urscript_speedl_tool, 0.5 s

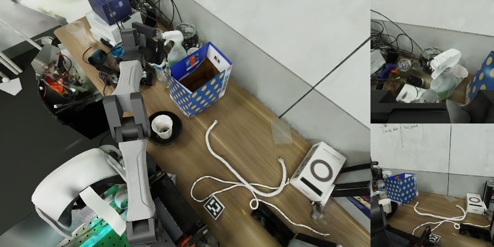R -124 595 614, 43 39 81, 89 -2 -46, 57. Camera 784, 0 91 41, 100 0 0

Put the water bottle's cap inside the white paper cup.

speedl(in_tool([0.002, -0.001, 0.002, 0.00, 0.02, 0.00]), a=5)
rq_move(61)
